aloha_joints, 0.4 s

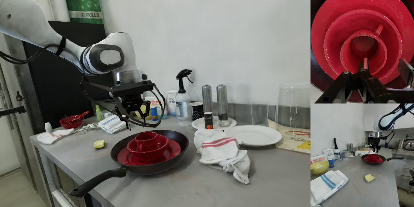R joints -2 13 -4 -109 0 123 -61, 612 -71 144, 1 -1 -100, -82 57 -1, 47. Camera 205 -622 373, 67 71 -21, 70 -70 -14
[-0.041, 0.231, -0.074, -1.897, -0.003, 2.149, -1.065, 0.55]

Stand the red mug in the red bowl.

[-0.040, 0.218, -0.069, -1.872, -0.003, 2.094, -1.062, 0.55]
